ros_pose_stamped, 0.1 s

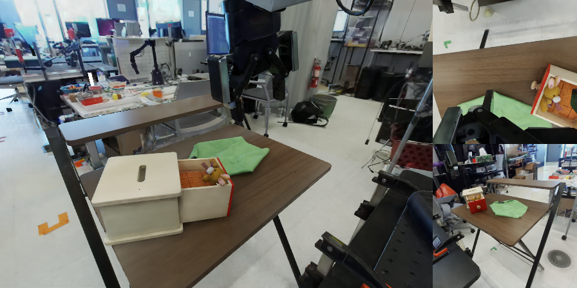R 511 141 254, -4 -24 -97, 8 97 -24, 89. Camera 290 406 366, 69 -55 -47, -61 -79 2
pose: {position: {x: 0.5111, y: 0.1406, z: 0.2535}, orientation: {x: -0.044, y: -0.991, z: 0.122, w: 0.015}}
gripper: {position: 0.0886}

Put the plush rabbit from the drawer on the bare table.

pose: {position: {x: 0.5486, y: 0.1579, z: 0.2281}, orientation: {x: -0.041, y: -0.987, z: 0.158, w: 0.014}}
